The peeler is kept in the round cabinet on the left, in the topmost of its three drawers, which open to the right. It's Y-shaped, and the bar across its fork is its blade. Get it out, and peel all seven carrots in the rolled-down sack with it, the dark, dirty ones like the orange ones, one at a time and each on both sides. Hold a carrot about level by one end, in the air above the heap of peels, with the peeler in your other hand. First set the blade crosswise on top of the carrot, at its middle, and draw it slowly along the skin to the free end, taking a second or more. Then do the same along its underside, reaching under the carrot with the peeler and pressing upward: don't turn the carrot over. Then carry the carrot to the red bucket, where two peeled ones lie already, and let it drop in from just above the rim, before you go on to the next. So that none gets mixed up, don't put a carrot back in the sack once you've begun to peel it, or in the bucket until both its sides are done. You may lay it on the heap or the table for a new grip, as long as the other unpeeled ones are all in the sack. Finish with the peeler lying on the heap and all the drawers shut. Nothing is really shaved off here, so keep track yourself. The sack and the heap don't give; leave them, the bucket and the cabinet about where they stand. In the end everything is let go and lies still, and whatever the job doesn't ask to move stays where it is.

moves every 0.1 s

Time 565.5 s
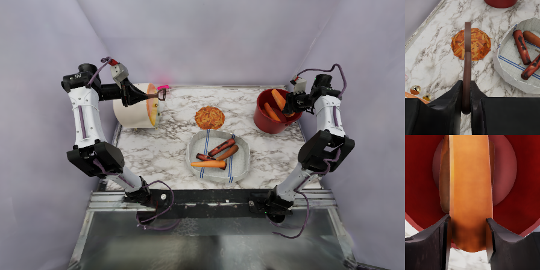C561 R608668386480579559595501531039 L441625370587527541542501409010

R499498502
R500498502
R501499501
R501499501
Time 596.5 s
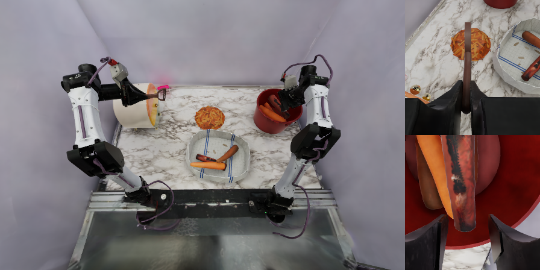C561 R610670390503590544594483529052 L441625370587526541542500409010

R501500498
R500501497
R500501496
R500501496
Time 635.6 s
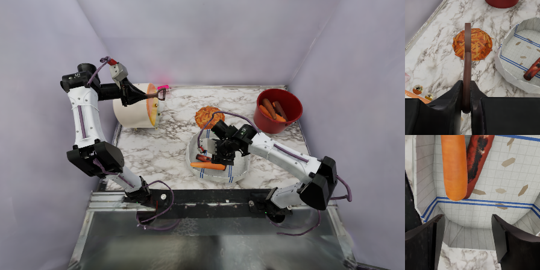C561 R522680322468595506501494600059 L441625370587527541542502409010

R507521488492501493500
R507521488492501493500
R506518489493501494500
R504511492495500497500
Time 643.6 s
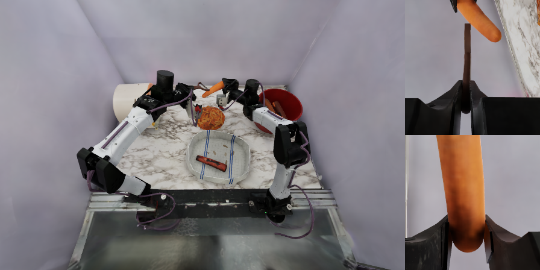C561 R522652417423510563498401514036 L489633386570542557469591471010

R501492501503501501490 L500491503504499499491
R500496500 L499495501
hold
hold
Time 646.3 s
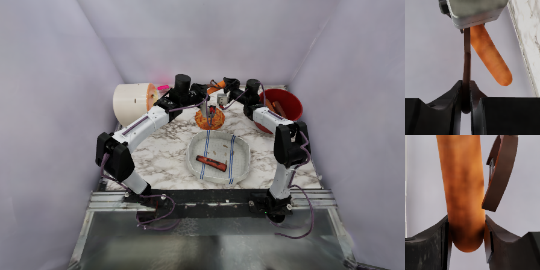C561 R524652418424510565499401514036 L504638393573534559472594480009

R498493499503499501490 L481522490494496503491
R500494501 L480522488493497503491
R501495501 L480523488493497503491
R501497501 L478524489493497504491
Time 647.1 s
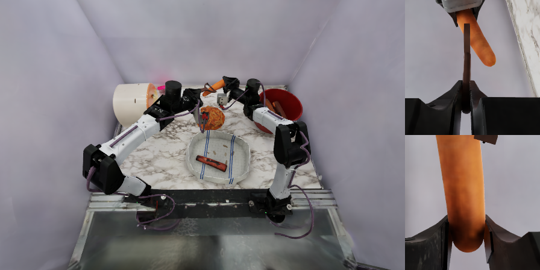C561 R523649417423506564500400510036 L496637385573532560473595482010

R501503501 L478526489491497504491
R501504500 L478525489491498504491
R501504500 L478522488491498504491
R500504500 L477519487492498504491
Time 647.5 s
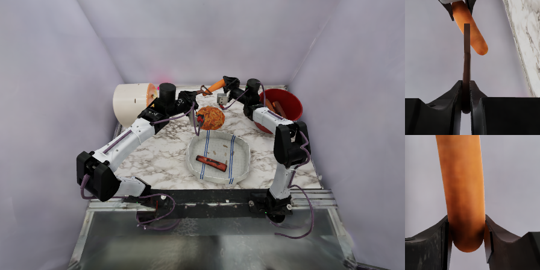C561 R523649418424506564500400510036 L492637382573534560472594481010

R500504499 L475517485492498504491
R500504499 L473515483493498503491
R499503499 L471516480496498500491
R499503499 L471516478500499496491
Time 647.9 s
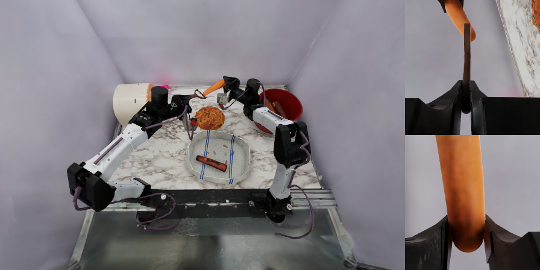C561 R524649418424506565500400510036 L484639376571536560472593477009

R499504499498500501490 L478524480507500489491
R499505499496500502490 L485524486514500482491
R499505499495500503490 L495526497519500476491
R499506499495500504490 L502521506522500472491
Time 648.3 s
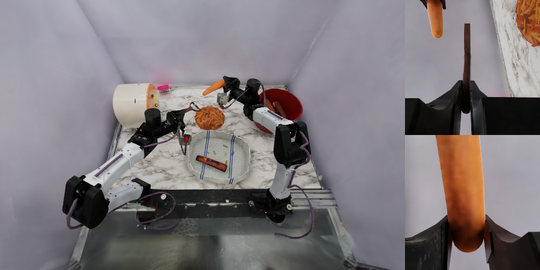C561 R524649418424506565502401512036 L479655369575526561482597482009

R499506499495500505490 L514505519523499473491
R499507499495500505490 L523494528524499474491
R499506499496500504490 L535487536522499476491
R499506499498499502490 L542485540520498479491
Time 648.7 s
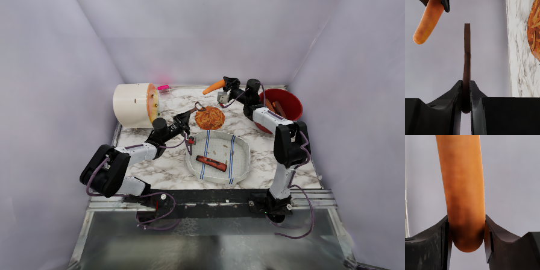C561 R523650417424506565506402516036 L486666377578508562496600492009

R499505499 L547482542518497481491
R499505499 L545469547519495481491
R499505500 L535465542517494482491
R499505500 L525475534513495485491
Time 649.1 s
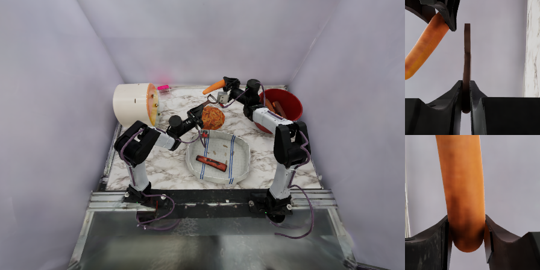C561 R523650417424506565507402516036 L501666389579491561507600505009

R500504500 L511483520508495490491
R500504500 L503486512505496492491
R500505500 L499488506503496494491
R500504501 L499489505502496494491
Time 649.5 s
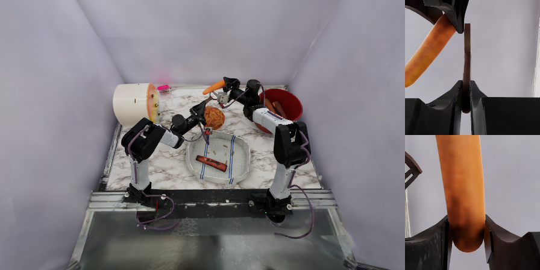C561 R524650417424506565507402516036 L503664392578486561511599509009

R500503501 L499491506502496495491
R500503501 L499492506501497495491
R500503501 L499494505501497496491
R499503501 L499498504500498497491
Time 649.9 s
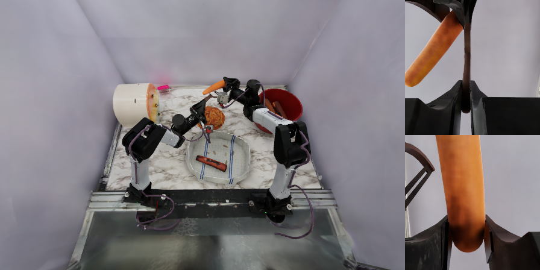C561 R523650417424506565507402516036 L503662393576482563514598512010

R500503501 L499501502
R499502501
R500502501
hold
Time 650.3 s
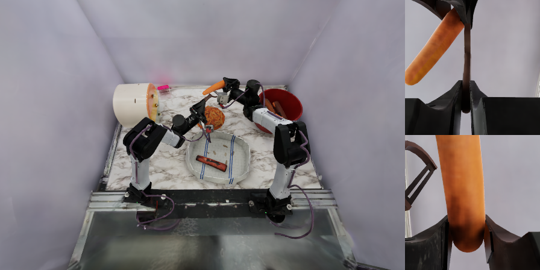C561 R523651417424506564507402517036 L503662394575481564515598511010

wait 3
L500491500
L500482501
L500475501
L499468500
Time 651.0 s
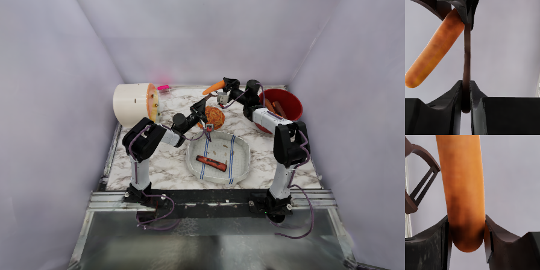C561 R523651417424506564507402517036 L504660394575482564515598511010

L498463499
L498464498
L497471498
L496470497
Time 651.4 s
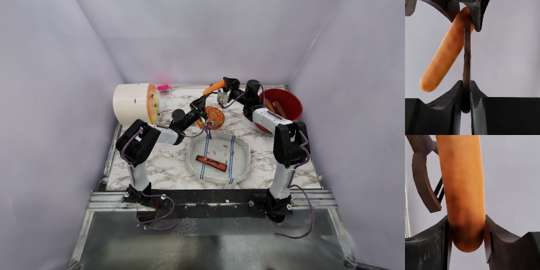C561 R523651417424505564507402516036 L504656394575485564513599508010

L491470493503500499491
L488470489504501498491
L484470486505501498491
L482470483506501497491
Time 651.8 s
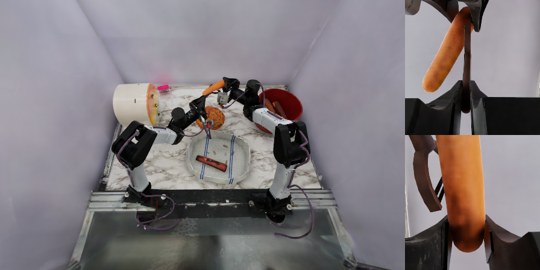C561 R523650417423505563507401516036 L503655393575488565512599505010

R501502501 L478471481507501497491
R501502501 L477471482507501497491
R501503501 L476472482508500497491
R501503501 L477472482508500497491
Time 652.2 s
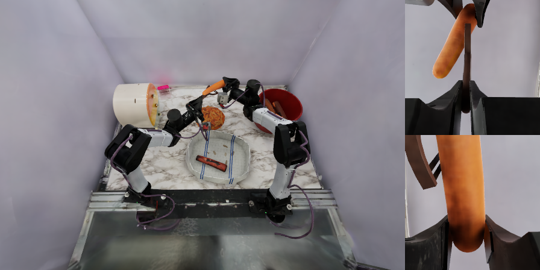C561 R523650417423505563507401516036 L499653390576489564512599504009

R502503501 L477473482508500497491
R501503501 L476473482508500497491
R501502501 L476473482509500496491
L476473481509500496491
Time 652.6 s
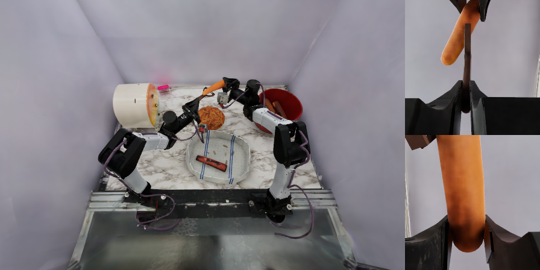C561 R523651417423506564507402517036 L495652387576489565512599503009

L477476482509500496491
L478479482509500497491
L479484482509500497491
L479489482508500497491
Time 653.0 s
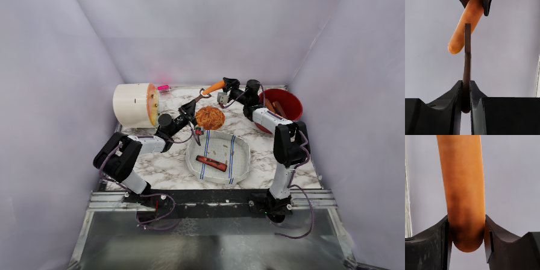C561 R523651417424506564506402517036 L491652383575487565513599505009

L483489485508501497491
L487488488507501498491
R499498499 L491488491506501498491
R499498499 L492488492506501498491
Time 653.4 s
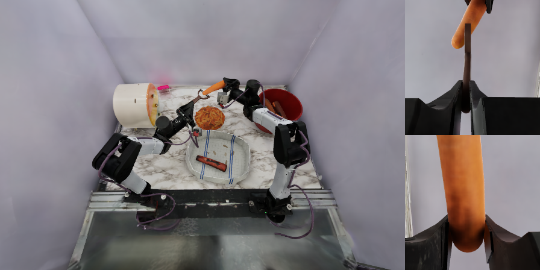C561 R523652417424507564506402518036 L489652382575486564513599506009

R499498499 L492488492506500498491
R500498500 L492488492505500498491
R500498500 L494488493505500499491
L495489495504500499491
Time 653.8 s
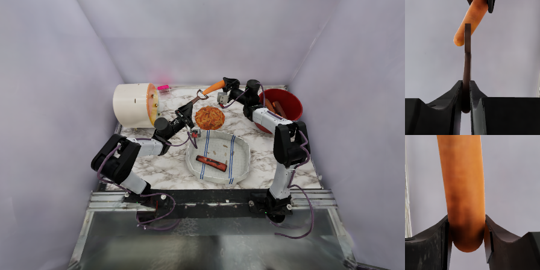C561 R523651417423506564507402517036 L487652380575484564514599508009

L497490497504500499491
R500502499 L499492499503500499491
R500503500 L499493499
R500503500 L499494500
R500503500 L500494500
R500503500 L499494500
R500503500 L500494500
R500503500 L500494500
R500503500 L500494500
R500503500 L500494499
R500503500 L500494499
R500503500 L500494499
R500503500 L500495499
R500503500 L500495499
R500503500 L500495499
R500503500 L500495499
R501503500 L500495499
R500503500 L492496494
R500503500 L485497488
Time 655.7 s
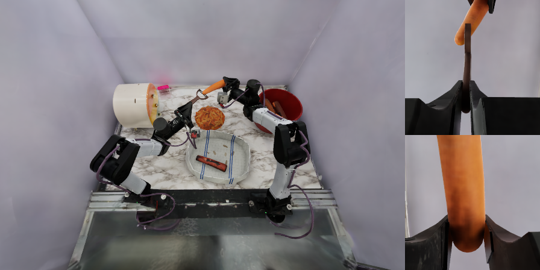C561 R523650417423505564507402516036 L486651380576483563515598509009

R500503500 L472497479
R501502500 L464499473499500499491
R511501497496506502490 L465504480484502498491
R522495494495511505490 L471525493463505498491
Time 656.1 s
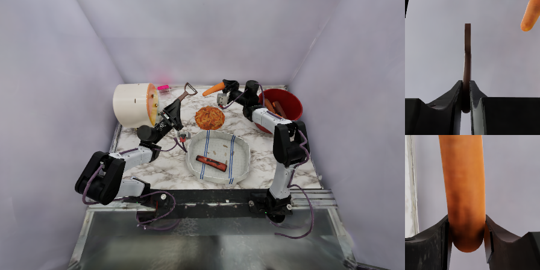C561 R524656417425511565505403522036 L474632369572465559522593529009

R542496488489520508490 L477540508444508497491
R557490481484527510490 L481552517432510495491
R571477479483533512490 L482558522425512494491
R577468480484537513490 L480562521419512492491
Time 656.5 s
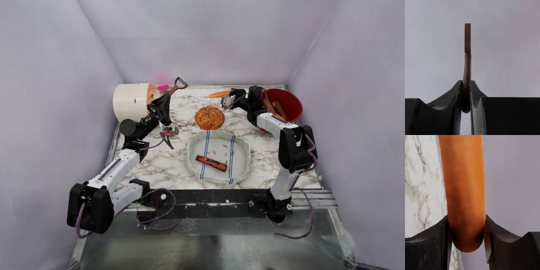C561 R539664413442526577514410541036 L465623368573472562530595507009

R578474480483538514490 L475560517416512489491
R576489478479538514490 L472554510414512487491
R575501476476538514490 L470549505413512484491
R575505475475538514490 L469547500411512482491
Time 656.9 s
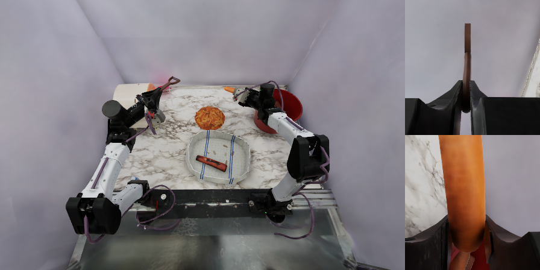C561 R561667407470544585536423553036 L457618371576489564535590474009

R574497475477539514490 L468548498408512479491
R573485477480539513490 L465547495405512477491
R572480478482539512490 L464543491404511475491
R570486477481539512490 L461535486403511473491
